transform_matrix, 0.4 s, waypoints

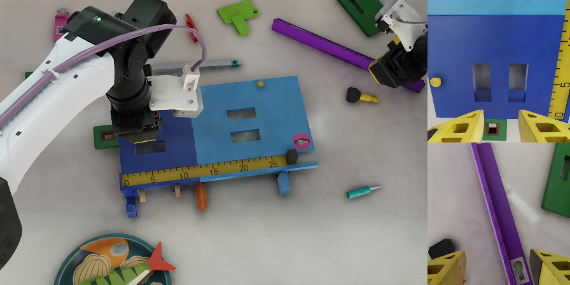R 515 -347 72, 45 37 -81, 73 -68 9, 50. L 375 73 104, 5 -10 -99, -99 -13 -4, 27. Camera 3 2 859, 40 -5 -91, -3 -100 4
right matrix: 0.514 0.732 0.447 0.515 0.636 -0.675 0.374 -0.347 0.576 0.091 -0.813 0.072; gripper: 0.050
left matrix: 0.122 -0.991 0.051 0.375 -0.986 -0.127 -0.104 0.073 0.109 -0.037 -0.993 0.104; gripper: 0.027

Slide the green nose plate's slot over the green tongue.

right matrix: 0.487 0.621 0.614 0.578 0.449 -0.781 0.434 -0.385 0.749 0.064 -0.659 0.070
left matrix: 0.121 -0.991 0.052 0.375 -0.987 -0.126 -0.104 0.073 0.109 -0.039 -0.993 0.104
